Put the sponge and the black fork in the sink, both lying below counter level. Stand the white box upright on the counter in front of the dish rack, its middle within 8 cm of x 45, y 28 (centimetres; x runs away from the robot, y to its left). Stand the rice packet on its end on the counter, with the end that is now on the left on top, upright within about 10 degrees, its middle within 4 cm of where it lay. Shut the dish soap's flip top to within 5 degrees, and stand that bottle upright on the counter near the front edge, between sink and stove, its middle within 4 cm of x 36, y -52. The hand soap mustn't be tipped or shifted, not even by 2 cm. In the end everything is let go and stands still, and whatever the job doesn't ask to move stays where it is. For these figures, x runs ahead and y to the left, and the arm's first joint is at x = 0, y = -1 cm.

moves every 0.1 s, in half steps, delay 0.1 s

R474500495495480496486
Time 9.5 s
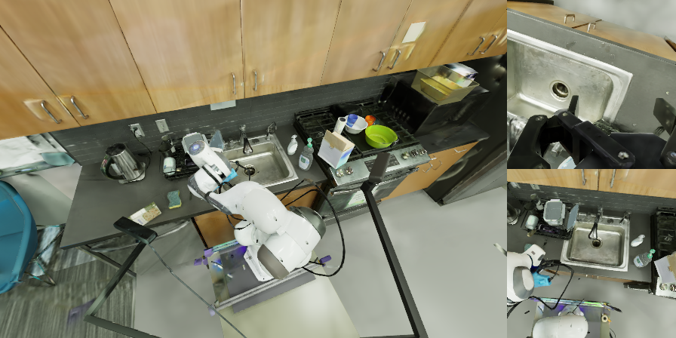C550 R460721419516595526415527454089e527645310

R449500491491460490486
R414498486485436485487
R388494486482420481500
R371492490479410478500
R362494490478406475500
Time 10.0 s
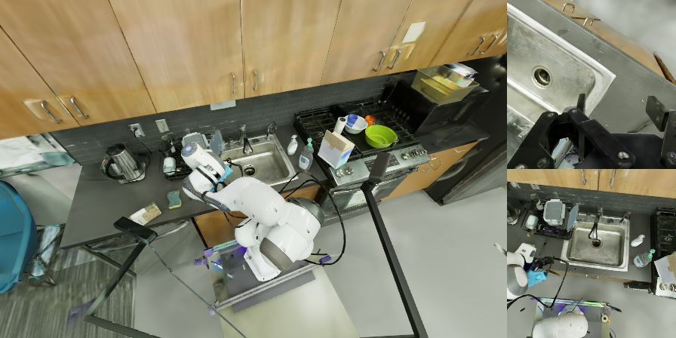C550 R448722415514596524439528425075e526641319

R356498489479404473500
R350500489477404473500
R339502484477404473500
R332504481477404473500
R321508474477408473500
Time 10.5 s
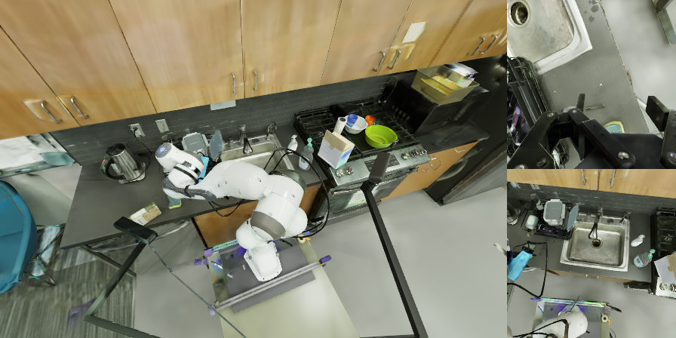C550 R422722410513597521497522402075e514633338

R312512470478410471500
R307518468479418473500
R303522466480426476500
R301528465483438479500
R301532465484446482500
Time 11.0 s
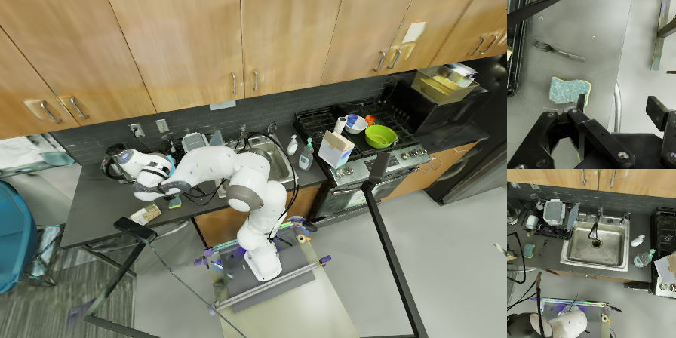C550 R389726402516597519547509412075e491634358

R300538463487458485500
R301540461490468487500
R304544458491480490500
R305548456494490493500
R329544462495498496500
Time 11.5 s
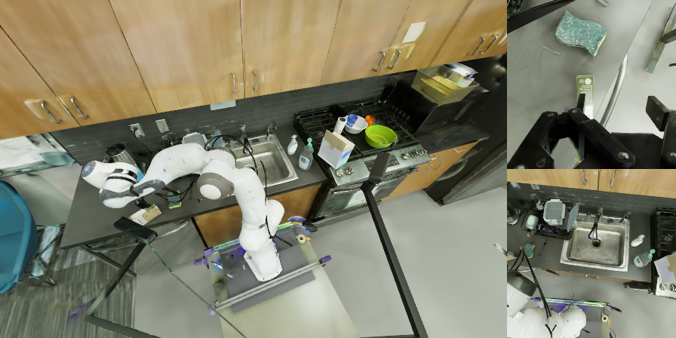C550 R356735392518597518566501425075e464649372

R351538472
R400522489499506497500
R438508501501506498500
R467494510503506499500
R484484512
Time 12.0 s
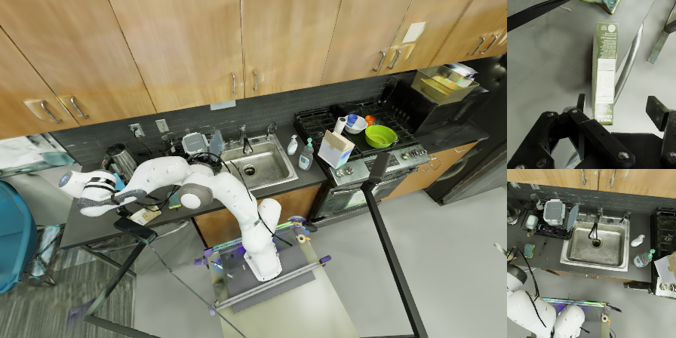C550 R339742387519597515566499425075e445666373

R493482512
R496484509
R498490505
R497496503
hold
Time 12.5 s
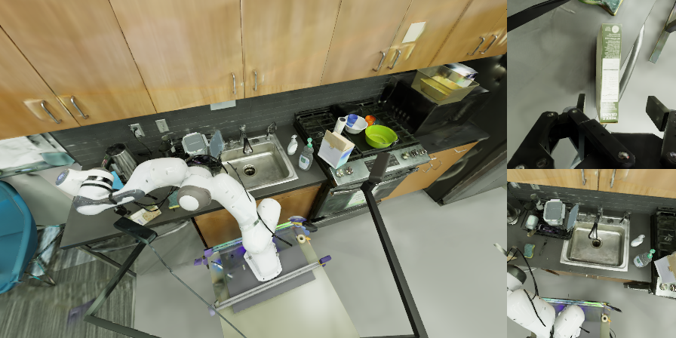C550 R338739388520597517565500424075e444668373

hold
hold
hold
hold
hold
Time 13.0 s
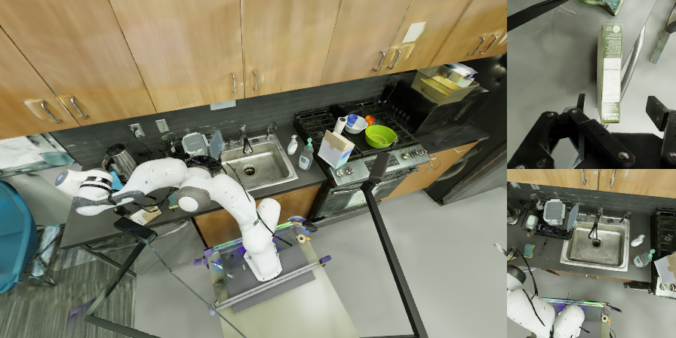C550 R337740388520597517565500424075e443669373

hold
R505546498493498506500
R508592497488496512500
R512636499485496513500
R522658494485496513500
R525630487487498510500
R521598481489500506500
